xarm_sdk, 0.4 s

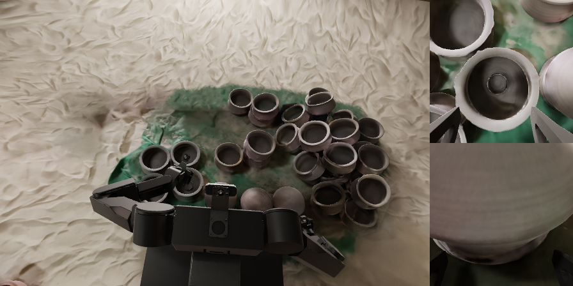R 225 -453 32, 82 22 -53, 27 -96 2, 99. L 370 178 253, 44 -17 -88, -38 -93 -1, 67. Camera -182 18 1498, 52 1 -86, 5 -100 2
right.set_servo_cartesian([224.9, -453.2, 32.0, 177.7, -58.0, 17.5])
right.set_gripper_position(845)
left.set_servo_cartesian([369.9, 178.1, 252.6, -179.5, -28.0, -22.5])
left.set_gripper_position(573)

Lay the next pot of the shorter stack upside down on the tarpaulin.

right.set_servo_cartesian([216.6, -447.8, 27.6, 179.4, -57.8, 15.4])
right.set_gripper_position(846)
left.set_servo_cartesian([369.8, 177.9, 252.5, -179.5, -28.0, -22.5])
left.set_gripper_position(576)
